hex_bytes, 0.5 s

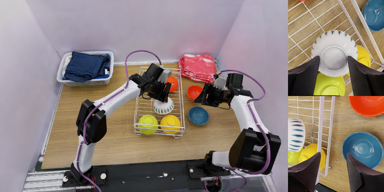R 297 735 464, -42 71 56, 87 48 5, 49. L 98 735 483, 57 76 33, 74 -30 -60, 55. Camera 896, 0 83 56, 100 0 0

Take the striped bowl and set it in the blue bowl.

8216BA8369148108DD6AE7F97B774A73F8D3647D5F
